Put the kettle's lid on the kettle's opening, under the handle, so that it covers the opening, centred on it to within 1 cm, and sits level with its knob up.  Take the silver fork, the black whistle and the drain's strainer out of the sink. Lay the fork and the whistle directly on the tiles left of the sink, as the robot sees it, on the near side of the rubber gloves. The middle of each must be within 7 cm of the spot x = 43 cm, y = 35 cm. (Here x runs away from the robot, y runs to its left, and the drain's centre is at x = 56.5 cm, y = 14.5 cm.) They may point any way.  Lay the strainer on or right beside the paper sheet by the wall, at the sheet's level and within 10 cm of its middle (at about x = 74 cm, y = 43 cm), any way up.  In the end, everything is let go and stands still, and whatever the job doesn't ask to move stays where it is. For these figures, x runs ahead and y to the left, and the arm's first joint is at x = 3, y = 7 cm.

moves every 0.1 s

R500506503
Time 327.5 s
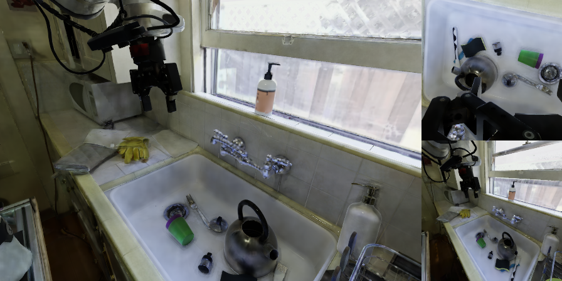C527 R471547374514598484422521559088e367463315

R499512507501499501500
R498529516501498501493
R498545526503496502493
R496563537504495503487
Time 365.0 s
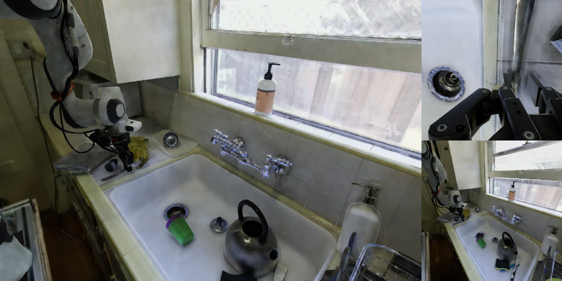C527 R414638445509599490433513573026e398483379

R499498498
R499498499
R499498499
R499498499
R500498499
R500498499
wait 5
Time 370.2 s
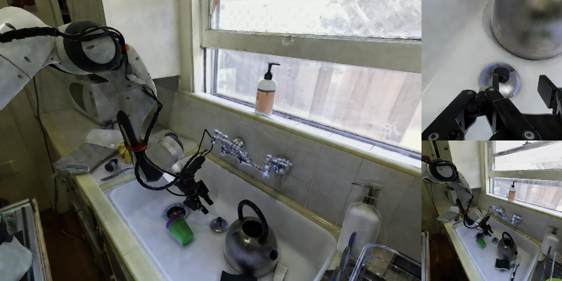C527 R504660410568568473466496406050e425512387

R506528511504499501500
R502520512504499501500
R500516511505499501500
R499515509504499502500
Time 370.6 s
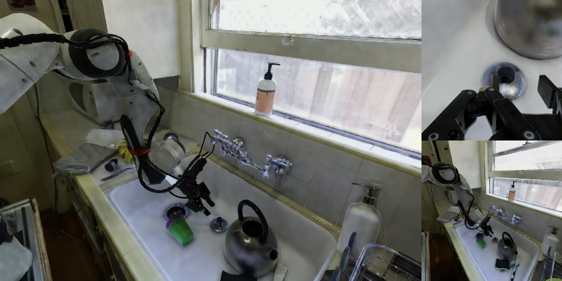C527 R506662411569568473466497406050e426515388

R498515508504499502500
R499514505503499501500
R500511503
R501506502
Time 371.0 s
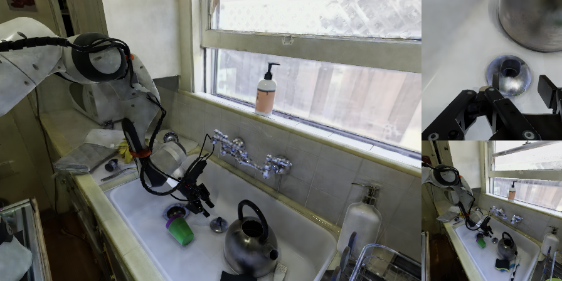C527 R505666413567570476467499406050e426517389

R501502502
R500498502
R500496501
R499496500
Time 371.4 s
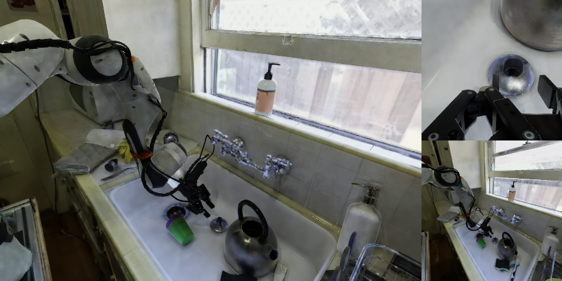C527 R506666413568570476467500406050e426519389

R499497499
R498497499
R498498499
R498498498
R499498498
R499498498
R503502496
R506506494
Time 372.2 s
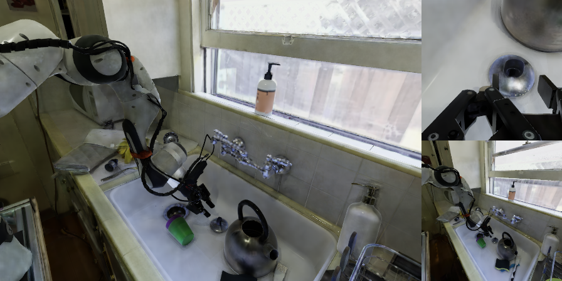C527 R506666413568569476467500405050e426519389

R513513492
R518521491
R521527491
R523530494
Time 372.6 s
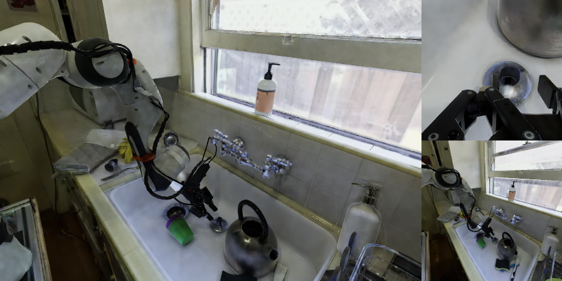C527 R509668410568569475467499406050e427520389

R522530496
R521528499
R515522502
R511516504
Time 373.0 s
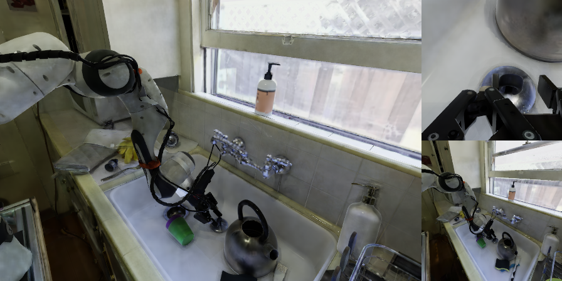C527 R514673408568569475467499406050e430526389

R507512504
R505509504
R505508503501500501491
R504508503501500501491
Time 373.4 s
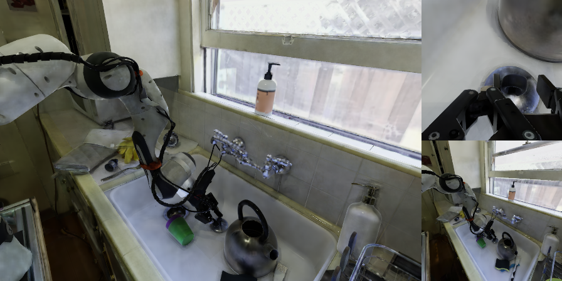C527 R514674409568569476467500406044e431528389

R504508502500500501494
R502507501
R501505501
R499503501
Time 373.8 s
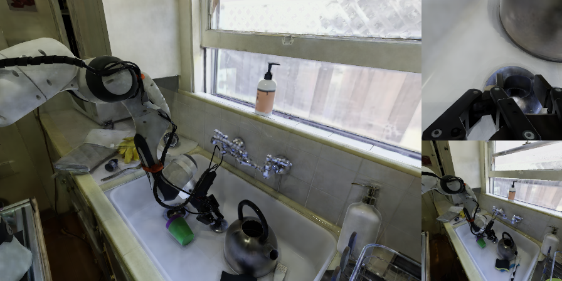C527 R516676409568569476467500406041e432530388

hold
hold
R499498500
R499498499
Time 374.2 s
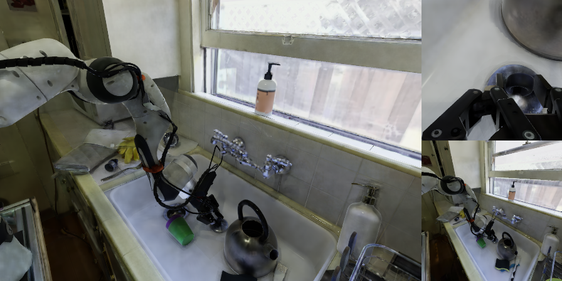C527 R515677410568569476467500405041e432530388

R499498498500500500460
R499498498500501500460
R499498498500501500462
R499498498500501500468
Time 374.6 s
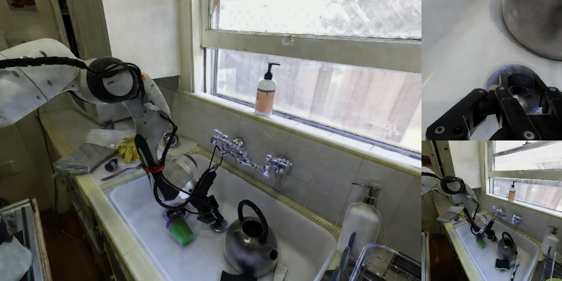C527 R515677410568569476467499405032e432530388

R499498498500501500468
R499498498500501500468
R499498498
R499498498
R499498498
